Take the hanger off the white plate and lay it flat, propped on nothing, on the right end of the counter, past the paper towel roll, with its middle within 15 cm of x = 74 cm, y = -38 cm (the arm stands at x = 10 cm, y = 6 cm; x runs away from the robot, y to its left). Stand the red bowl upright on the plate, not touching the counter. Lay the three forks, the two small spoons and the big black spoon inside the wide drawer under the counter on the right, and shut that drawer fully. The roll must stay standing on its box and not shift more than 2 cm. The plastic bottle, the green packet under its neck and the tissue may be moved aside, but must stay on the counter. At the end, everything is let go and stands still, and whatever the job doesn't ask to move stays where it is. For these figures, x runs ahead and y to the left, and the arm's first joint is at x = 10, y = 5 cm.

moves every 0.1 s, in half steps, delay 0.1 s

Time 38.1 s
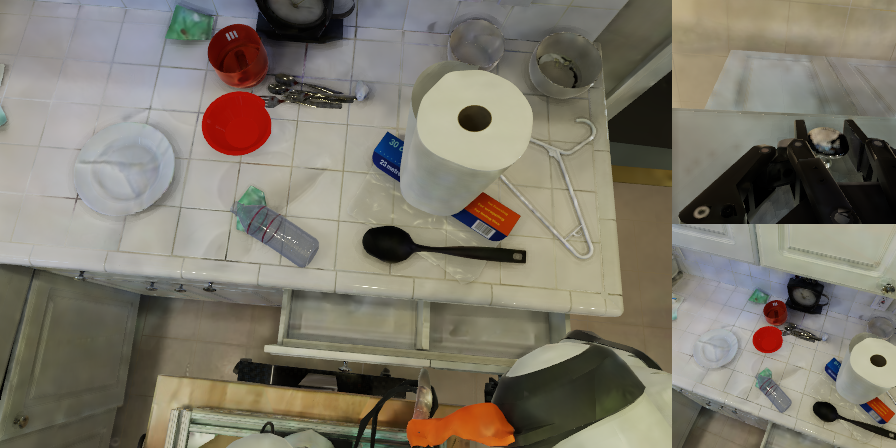C575 R590755222497598521400497500032e551589219

R492496415496496500490
R494496436
R494496445
R495496452
R495496456
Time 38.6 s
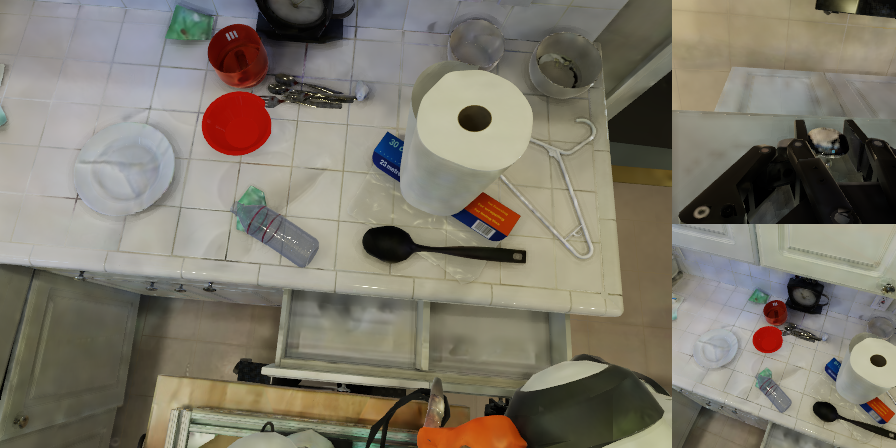C575 R589755214497598520400497500032e552588216

R495496456e507494466
R494496454e507494464
R494496454
R494496454497496501490
R496496461
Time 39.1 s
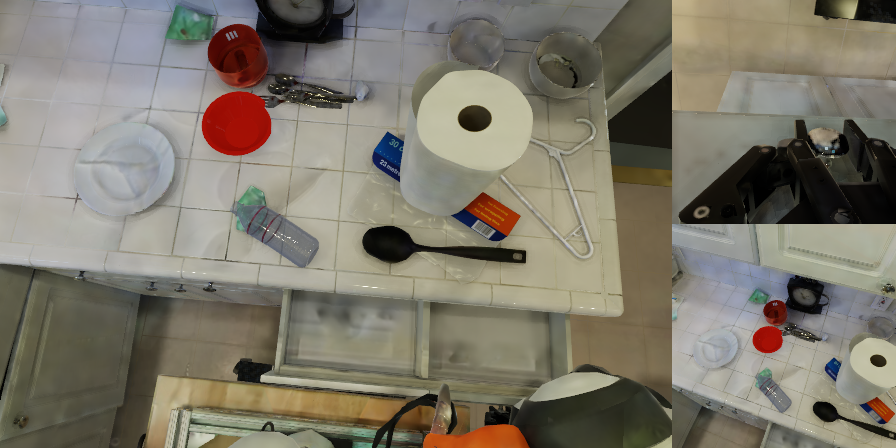C575 R589755209497598519400497500032e553588214

R496496470e504494471
R498496475e503494473
R497496477
R498496479
R497496481
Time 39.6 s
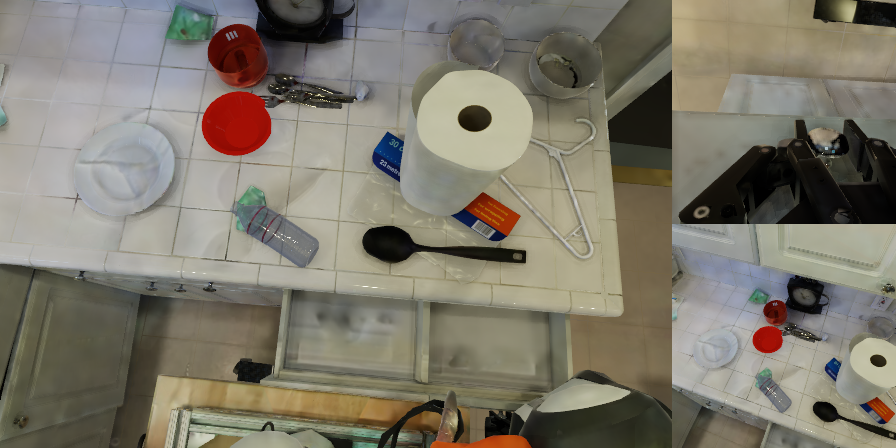C575 R589755208497598519400496500032e553588212

R497496481
R497496481
R497496481
R497496481498496499514
R497496481498496499514
R497496481498496499514
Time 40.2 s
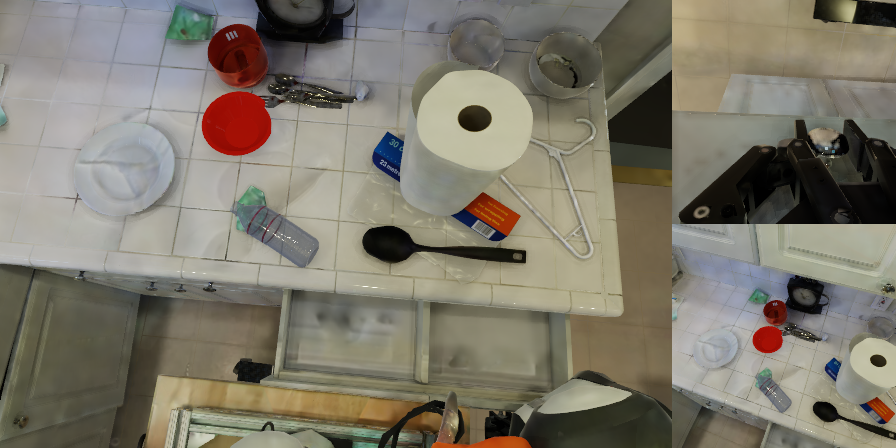C575 R589755207497598519400497500038e554588211

R496496485500496500507
R494496495
R493496501
R493496506
R495496506
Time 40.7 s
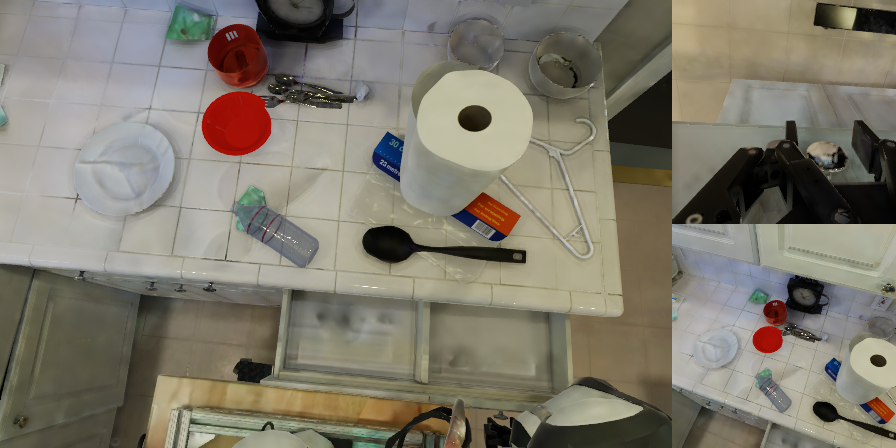C575 R589755205497598518400497499046e554588209

R498494505
R499494502
R502494501
R501486498491498496500
R501480498482496492500
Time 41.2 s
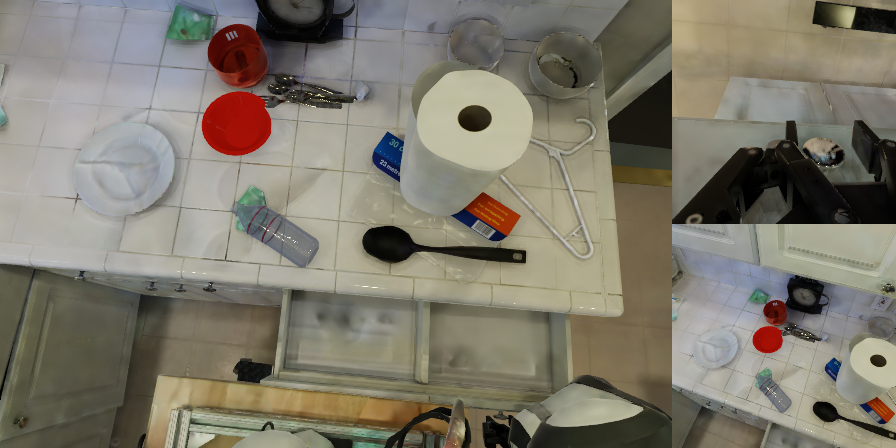C575 R589755205497598518400497499046e553587210

R496458500472494490500
R489438504467494490500
R479410513475502493500
R470386517484510497500
R460368530498526499500
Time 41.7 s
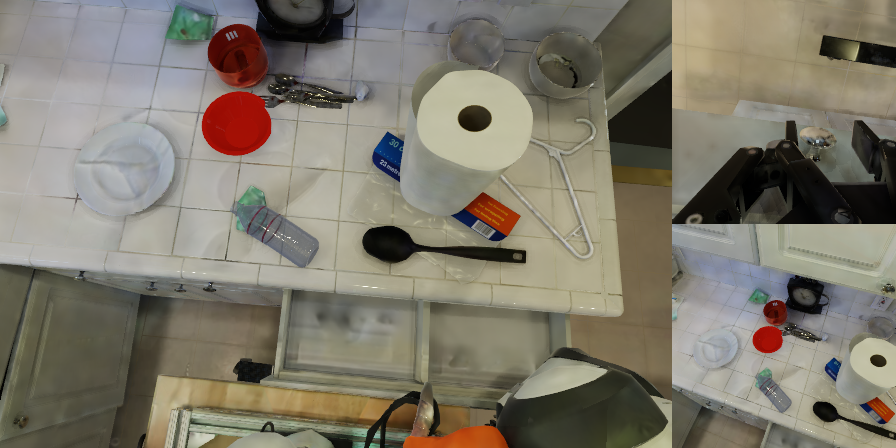C575 R588745206502600501400502494046e544580216

R450356543511538500500
R438354560521548503500
R432352568527552503500
R435362576528554506500
R436372583528556506500
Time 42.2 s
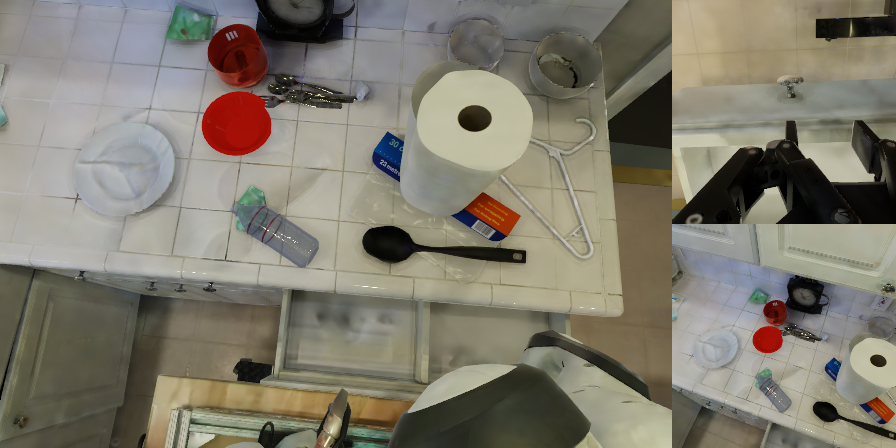C575 R582723213505600506401504516046e525563216

R446392590524556506500
R454408593519558506500
R464428596515558507500
R473440595512560508500
R483462567508544506500
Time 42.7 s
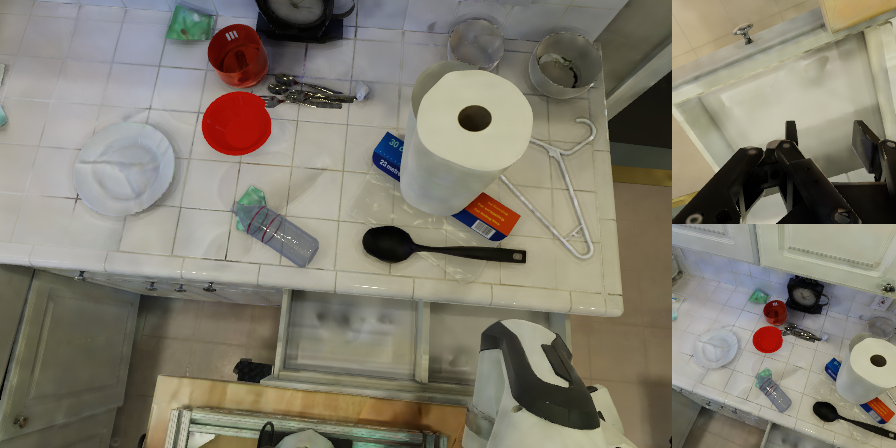C575 R575704230507599515414498551046e506551202

R490466566506544505500
R492468571505548504500
R496476557503540503500
R496472564503542503500
R498470567505548504500
